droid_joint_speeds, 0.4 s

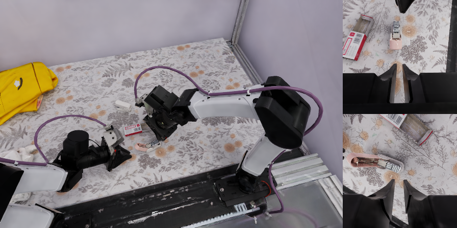R joints 45 87 52 -26 0 10, 228 -63 70, 35 35 -87, 60 -80 -8, 19. L joints -35 81 13 41 38 14, 195 61 50, 24 -89 -38, -96 -27 3, 12. Camera -194 5 795, 56 -15 -81, -25 -97 0

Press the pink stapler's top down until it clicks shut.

[-0.34, -0.13, -0.28, 0.29, -0.65, -0.72, 0.67, 0.01, 0.01, 0.00, 0.01, 0.00, 0.01, 0.88]
